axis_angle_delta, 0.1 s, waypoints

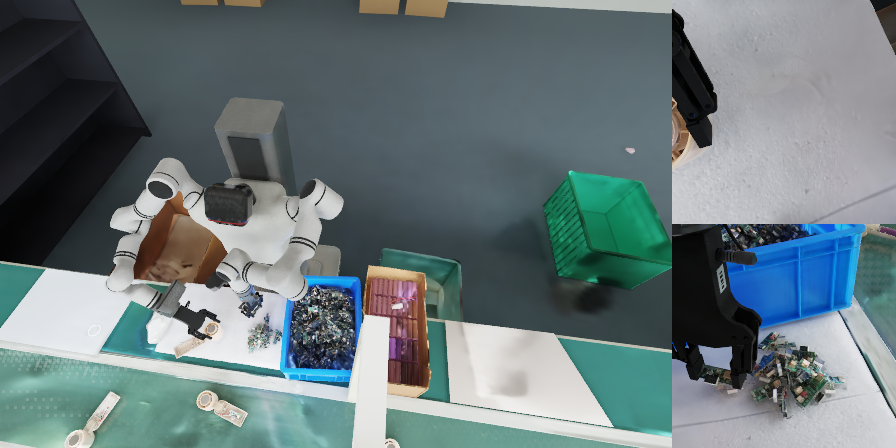R 284 -119 108, 11 71 -69, 99 -14 1, 52. L 194 8 99, -1 0 -100, -91 41 0, 37. Camera 567 354 1197, -58 -8 -81, -14 99 0

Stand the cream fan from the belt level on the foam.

right position: -8.5 1.0 -0.1; rotation: 0.01 0.03 1.00 17.3; gripper: 1.1
left position: 0.0 0.0 0.0; rotation: -0.23 -0.93 0.29 0.4; gripper: 0.0
